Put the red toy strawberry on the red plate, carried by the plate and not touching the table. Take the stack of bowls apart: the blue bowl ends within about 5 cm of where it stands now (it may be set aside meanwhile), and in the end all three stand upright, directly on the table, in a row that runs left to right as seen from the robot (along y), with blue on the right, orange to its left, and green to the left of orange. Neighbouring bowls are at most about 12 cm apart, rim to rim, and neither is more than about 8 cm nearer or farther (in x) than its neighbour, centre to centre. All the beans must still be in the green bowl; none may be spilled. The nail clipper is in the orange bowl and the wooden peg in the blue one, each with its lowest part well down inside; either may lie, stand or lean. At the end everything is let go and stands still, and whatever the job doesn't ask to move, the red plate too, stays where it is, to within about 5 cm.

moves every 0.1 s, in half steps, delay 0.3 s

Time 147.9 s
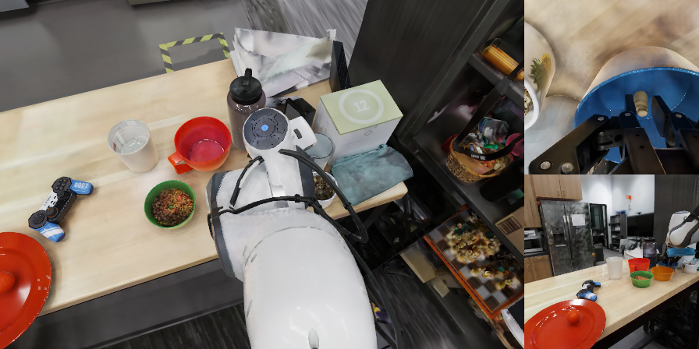C562 R511689353511594532405501531023e512579225

R480374474497496505540
R481380483497496505538
R481406491496496507540
R482430495496496507540
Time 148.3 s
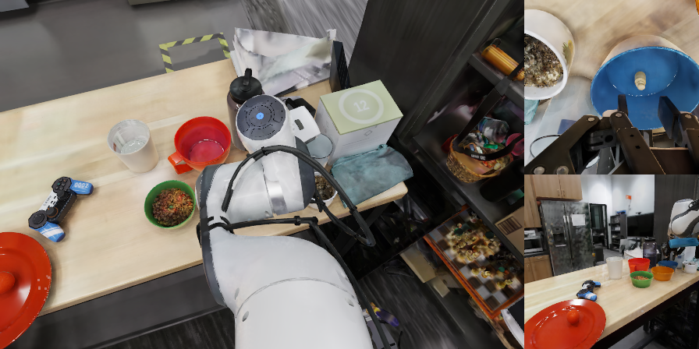C562 R511673349513593533405502532039e511581214

R481462499494496508533
R482484501494496508523
R480496504494496508514
R482498503494494508500
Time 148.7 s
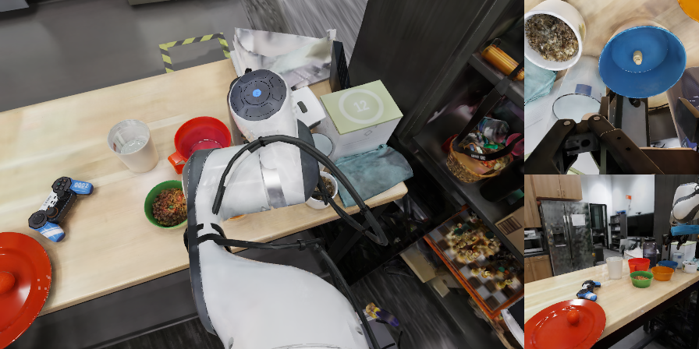C562 R511660347514593534405502532075e511582207

R480498504494494508500
R480498504494494508500
R483498505493496506500
R489500505495498505500
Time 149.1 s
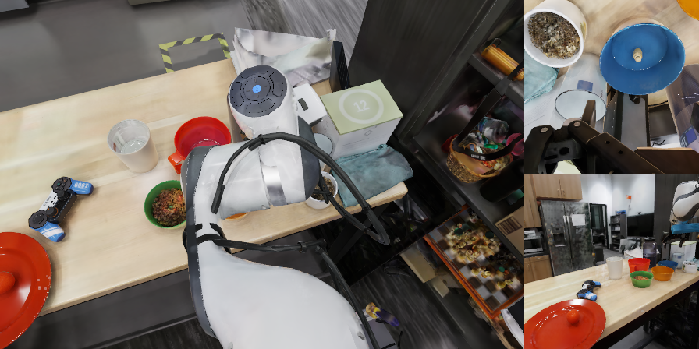C562 R510659347513593534405502532088e511583207

R493502506
R499504504
hold
hold
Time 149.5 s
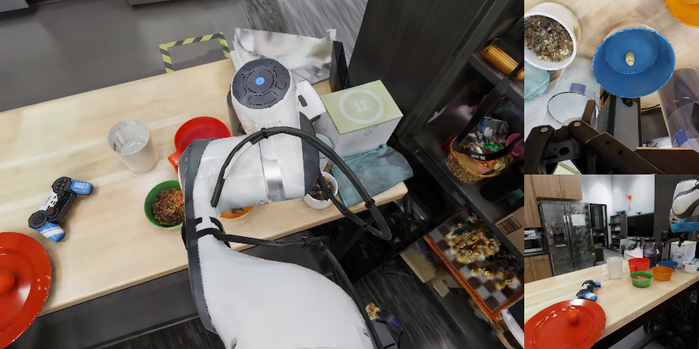C562 R508659347510594532405500530088e512582208

hold
hold
hold
hold
